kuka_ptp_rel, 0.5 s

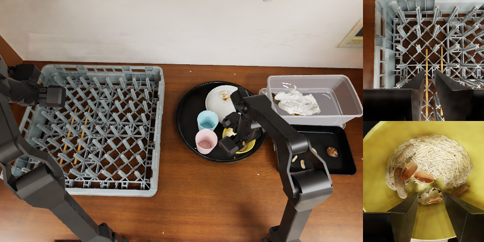R joints 12 117 85 -65 3 -22, 343 -181 25, -11 -8 -99, 56 -83 1, 33. L joints 32 127 132 -76 12 33, 434 477 200, 38 0 -92, -3 -100 -1, 13. Camera 56 40 805, 44 0 -90, 0 -100 -1

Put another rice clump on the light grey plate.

R: PTP_REL {A1 -0.01, A2 -3.04, A3 17.21, A4 -20.30, A5 0.00, A6 0.01}
R: GRIP(27.3)
L: GRIP(13.5)
